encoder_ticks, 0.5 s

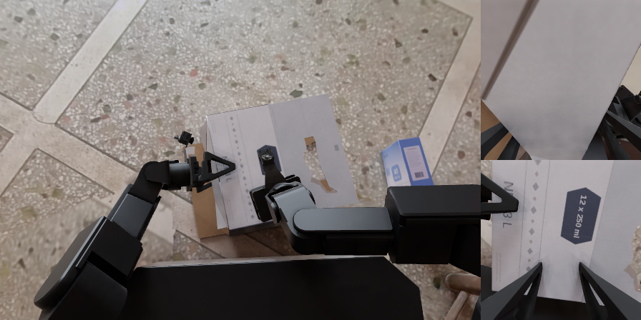R joints -42 19 95 -100 -68 -67 45, 333 -39 171, 27 9 -96, 30 -96 0, 57. L joints 25 -16 -48 33 114 -36 -62, 398 62 122, 7 -97 -24, 4 -24 97, 100. Camera 226 64 950, 23 -5 -97, -5 -100 4
1571,2268,3134,913,1277,1284,2555,57,2330,1870,1498,2427,3343,1640,1348,100

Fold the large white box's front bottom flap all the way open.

1577,2265,3137,916,1275,1281,2558,56,2325,1862,1503,2443,3347,1632,1349,100
